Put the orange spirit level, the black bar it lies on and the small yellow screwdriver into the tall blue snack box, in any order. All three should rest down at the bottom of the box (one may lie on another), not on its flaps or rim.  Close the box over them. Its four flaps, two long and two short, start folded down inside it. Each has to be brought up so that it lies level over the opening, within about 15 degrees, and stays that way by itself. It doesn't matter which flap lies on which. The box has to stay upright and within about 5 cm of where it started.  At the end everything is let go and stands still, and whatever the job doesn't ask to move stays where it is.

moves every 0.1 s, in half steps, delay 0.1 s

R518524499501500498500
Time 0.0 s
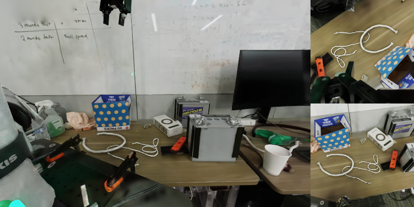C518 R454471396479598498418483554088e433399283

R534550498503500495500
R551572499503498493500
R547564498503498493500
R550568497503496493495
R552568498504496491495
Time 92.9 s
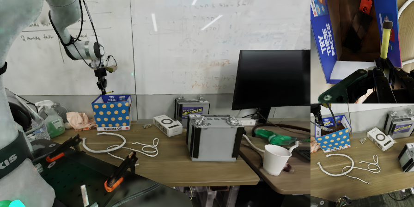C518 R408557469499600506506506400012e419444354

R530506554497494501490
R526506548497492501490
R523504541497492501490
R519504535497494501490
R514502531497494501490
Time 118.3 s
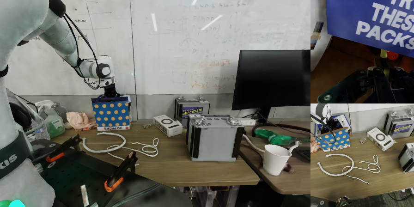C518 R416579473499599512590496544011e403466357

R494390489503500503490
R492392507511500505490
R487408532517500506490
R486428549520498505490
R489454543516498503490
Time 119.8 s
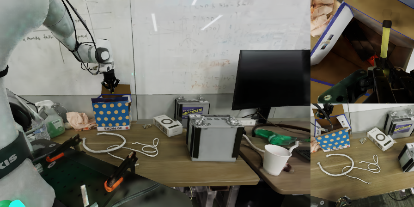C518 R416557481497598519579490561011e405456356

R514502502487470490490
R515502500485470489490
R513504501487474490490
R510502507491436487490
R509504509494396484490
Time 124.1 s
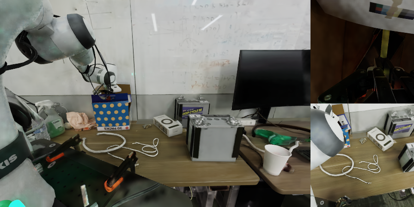C518 R405594479482598506483491598011e419485364

R494478495495502502490
R504472495493502501490e505488503
R511466494491502500490
R525462498493502497490
R537460502496502494490
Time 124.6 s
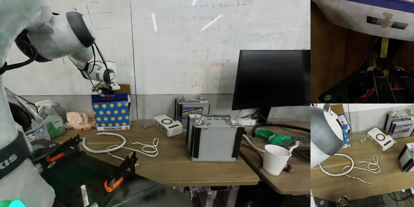C518 R405589478482598502483494598011e420483364

R549452503498502490490
R555444501497502488490
R555434501499492484490
R555426501499482482490
R542440500503470484490
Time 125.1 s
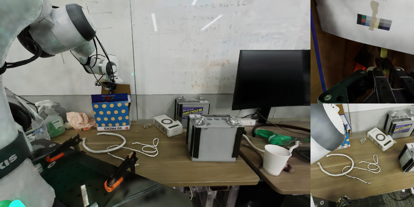C518 R413578481489599503480495598011e421479364

R532456497502460486490
R536482494502452486490
R543502493502448486490
R547512493501444487490
R546512495501444487490
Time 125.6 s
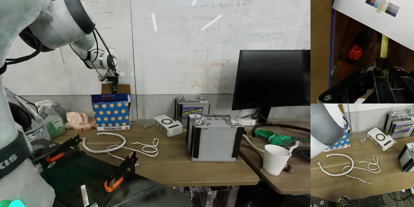C518 R420572482497600503454496589011e422475364

R536496499502454492490
R523482502503466495490
R505438498503488499490
R491396491504508500490
R482364483505520503490
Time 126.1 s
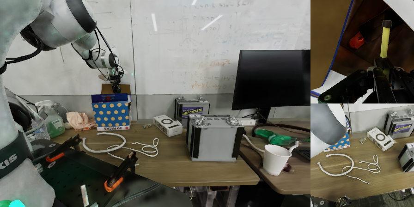C518 R424567484499600505440496580011e422471363

R475346473504528502490
R480388467501524503490
R487438465499516502490
R499486469497510501490
R507514475496506500490
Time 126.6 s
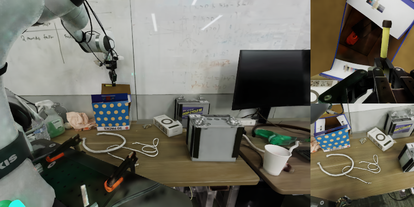C518 R419545483498600508449493585011e418457360

R508520482
R505516489
R501506494
hold
R494496504
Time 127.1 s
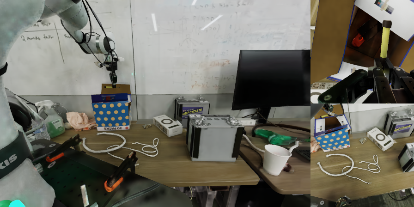C518 R421548480500600505450495586011e418455359

R494494504
R498496504
hold
hold
hold
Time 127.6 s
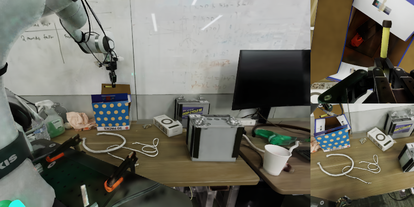C518 R421547480499600506451494587011e417453358

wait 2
R498500471501502498490
R497498441502506496490
R495496412500510496490
R491492419499508497490
R492488408499510497490
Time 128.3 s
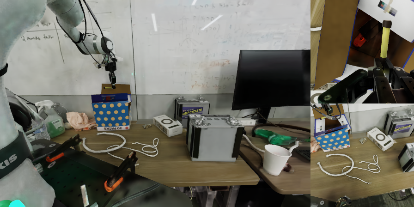C518 R420548474501600507453494588011e413447355

R495486401500512496490
R499488389498512495490
R497488411498510495490
R496490408498510495490
R499490407501510494490
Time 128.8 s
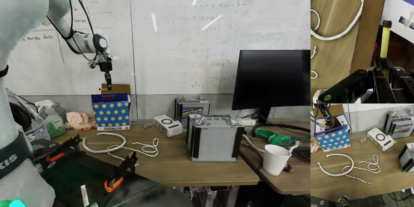C518 R419548459503600507459495591011e408434345

R502494397500512491490
R502492419501508494490
R498498420502510492490
R499506420502512492490
R499514411502514490490
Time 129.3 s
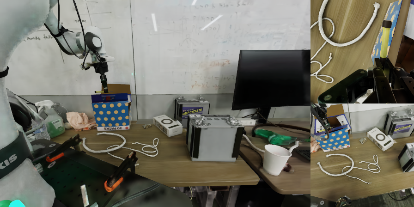C518 R419550444506600506466496594011e406426337

R500508434502510492490
R499520440502510492490
R498532446502512492490
R502544444502514490490
R500560452501516487490
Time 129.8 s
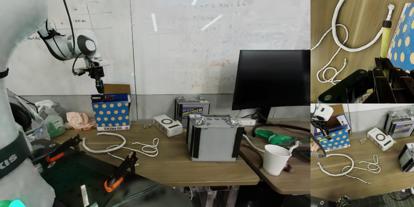C518 R419557430510599505474498596011e403423332

R499572464501516487490
R499582478501516487490
R501564498502510490490
R499572511503510493490
R498578519503510493490
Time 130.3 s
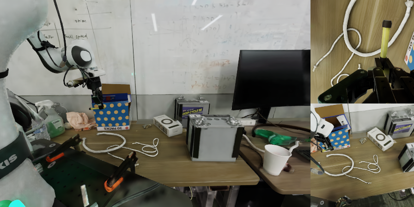C518 R419569421515599503482500598011e398427333

R496592522503512493490
R496574527503508495490
R496582533503508493490
R496588538503510495490e466588544
R494600537503512495490
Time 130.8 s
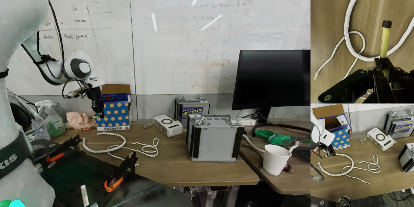C518 R419582419519598502489500599011e393435338

R494582537503508495490
R494590537503506495490
R492596536503508495490
R492606536502508496490
R492586536502506496490
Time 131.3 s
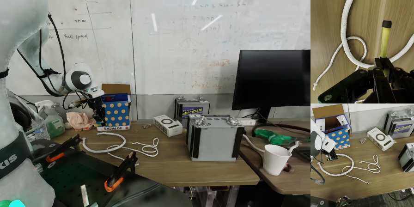C518 R420596420522598500495501600011e389447342

R492594536
R490598535
R489610533
R490590531
R491594529
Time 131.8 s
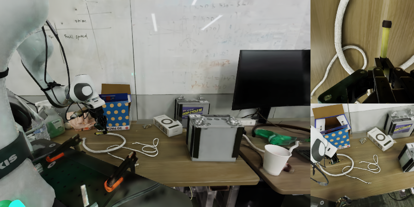C518 R420610420524597500496501600011e388458347

R490590531
R487586529
R487580527
R487572527
R488554525
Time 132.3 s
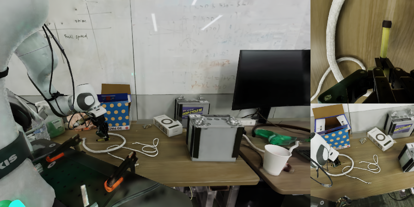C518 R420621421524597500496501600011e389468350

R486540525
R487528523502500505522
R485524522502500505522
R486522520502500505522
R487520518500500504513
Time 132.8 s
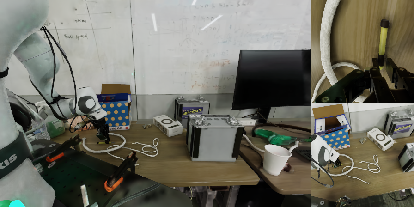C518 R420623422524597500496501600028e389471351

R491520515501500503505
R494516513
R497510505
R497504501
hold
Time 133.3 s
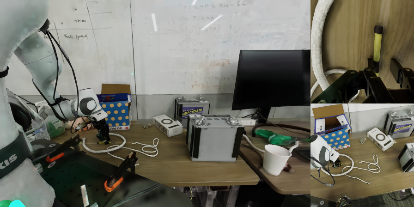C518 R419626424523597501496500600033e390474352

R499496497
R499496497
R500496496
R500476496
R500456496
R500458496497500516500
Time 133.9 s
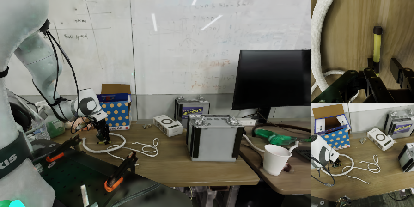C518 R419626425523597502496499600033e392473353

R499460493496500531500
R499466488496500547500
R504468491496498556500
R505468494499496559500
R504466495499496559500
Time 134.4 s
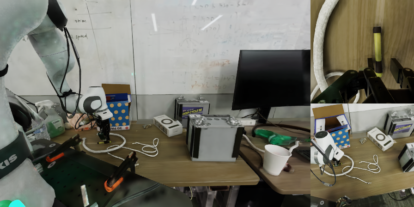C518 R418624425498600499498501600033e408467358

R498468495502494558500e652460524
R492472490501494555500e637474513
R486478487501494555500
R485480491501494555500
R486482496501494555500
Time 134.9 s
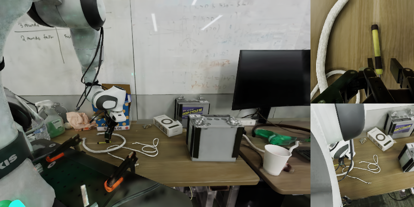C518 R418622424463593498499501600033e435464363

R491488500501494555500
R495496502501496555500
R494504504503496556500
R494508504503496554500
R494510504503498554500
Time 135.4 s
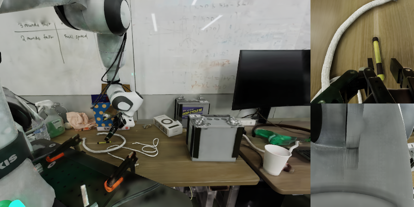C518 R418618423433574497497502600033e453469362

R493512506502498538500
R493514506502498523500
R491512505502496510500
R486508502503494503500
R489504499
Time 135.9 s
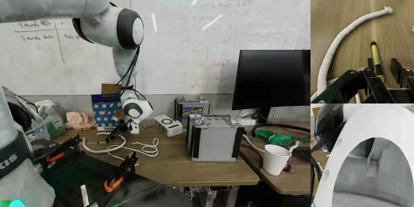C518 R418619424421561498498501600033e461478360

R493506497
R499508493
R500508491
R503508493
R505506494
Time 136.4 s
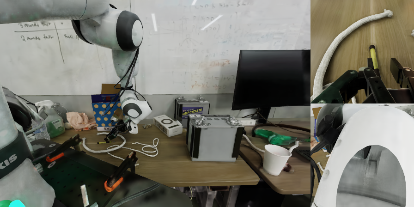C518 R416619424421561498497500600033e461479361

R504502495
R503500497
hold
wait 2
R505508498498492499500
R511518496498482499500
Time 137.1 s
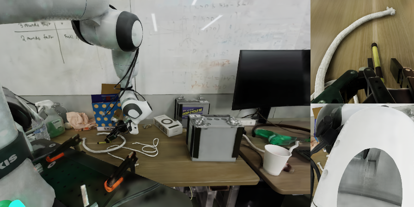C518 R417620424421561496495500600033e460480361

R510518498498484499500
R505518503498492499500
R500526504
R498536504
R498530504
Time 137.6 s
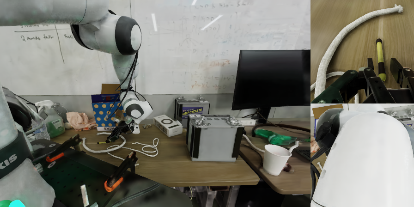C518 R418622423422562490487499599033e459483361

R498522504
R500514504
R502506505
R502504505498502499466
R500504504498502499466
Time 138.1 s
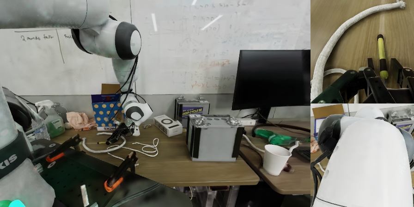C518 R418625423422562490487499599031e459486361

R501504503498502499469
R499504502498502499478
R499504502498502499487
R499504502500502500488
R499504502500500500488
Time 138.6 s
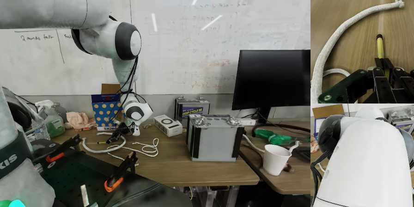C518 R418625423422561490487500599012e459486361

R499504502
R500504500
R500504500
R500504500
R500480500
R500454500
R470450499502504490490
R442448497502508481490
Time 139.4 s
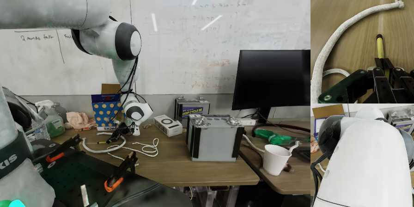C518 R418624424422562490488500599012e457485361

R413446488501510474490
R422448479499508478490
R421446470498508475490
R427446468497510472490
R424444469498512471490
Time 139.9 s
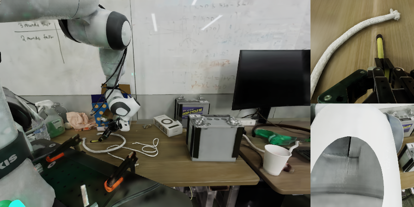C518 R403622426432573495492500600012e448476363

R442448469498510477490
R451434468499512469490
R463422470499516460490
R480406473500520452490
R489394471500520447490
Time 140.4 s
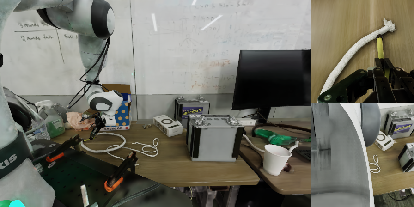C518 R391617426447585500500500600012e433464362

R505384469499520445490
R520378467500520443490
R530358470500518452490
R534342469500516462490
R538324471498512475490
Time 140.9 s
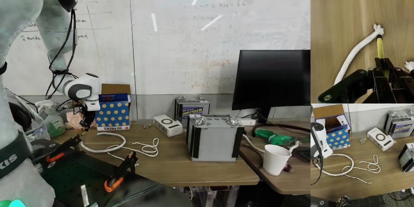C518 R388600427477597506510496599012e412447354

R538362465496508485490
R538358460493508492490
R538354460492506494490
R536338461492506494490
R527322462494506495490
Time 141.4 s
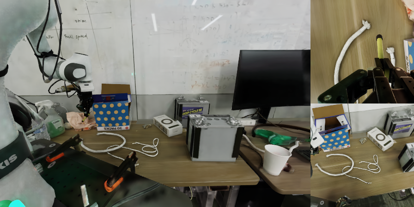C518 R391576431487599508513493599012e406432342

R518364456495506497490
R517364453494506499490
R522364453493506497490
R526350459491506496490
R533344480493506497490
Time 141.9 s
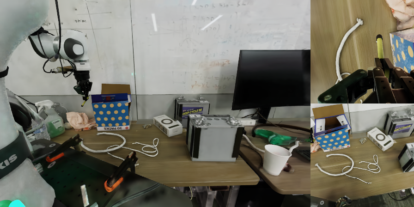C518 R393551433493599509515492599012e408420331

R539346501493506497490
R550388525494504499490e524476476
R556432541494504499490
R557470553494502499490
R541496539493500501490
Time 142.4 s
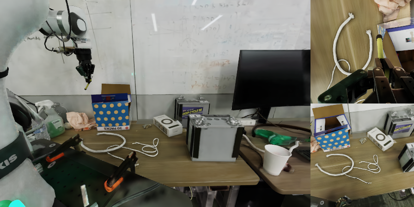C518 R400529441496599510518491598012e411415327

R542512548493498501490
R545518556492498503490
R549516569494498504490
R540512556493498506490
R541512559493498506490
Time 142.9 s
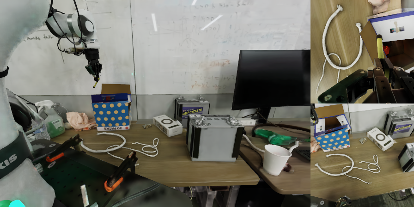C518 R407531453500600509519491598012e410422334

R539510562492496507490
R541510572494496508490
R537508559494496508490
R539510562495498506490
R540510567495498506490
